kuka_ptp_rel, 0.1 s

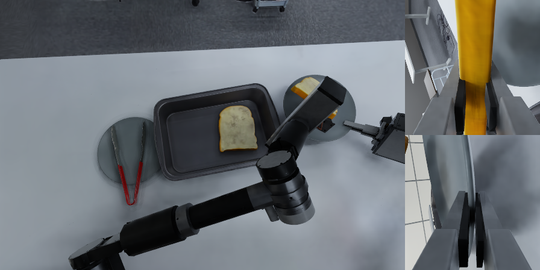R joints 111 -91 -47 -78 51 100 -2, 535 -337 70, 49 78 -40, -20 -34 -92, 3. L joints -114 -111 156 -82 13 60 58, 558 -188 177, 61 -56 -56, -41 38 -83, 9. Camera 333 76 627, 30 0 -95, 0 -100 0

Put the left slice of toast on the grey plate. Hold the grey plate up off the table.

R: GRIP(0.0)
L: PTP_REL {A1 -1.51, A2 -0.78, A3 -0.06, A4 4.31, A5 -3.27, A6 -4.09, A7 2.58}
L: GRIP(7.6)
